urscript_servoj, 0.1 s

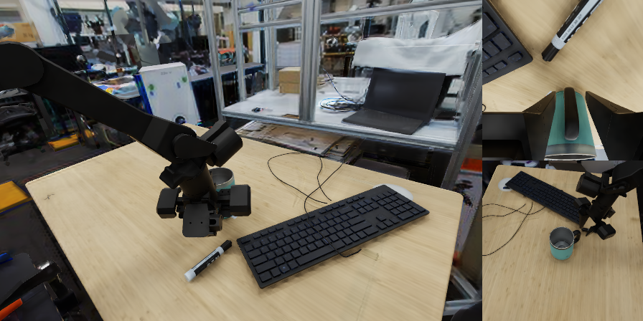R joints -7 128 84 -29 -16 140, 476 -9 72, 32 23 -92, -58 81 0, 38. Camera 212 -351 430, 66 59 -47, 63 -77 -9
servoj([-0.1186, 2.2365, 1.4747, -0.4997, -0.2755, 2.4466])
rq_move(143)

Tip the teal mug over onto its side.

servoj([-0.1114, 2.2515, 1.4832, -0.4882, -0.2792, 2.4522])
rq_move(140)
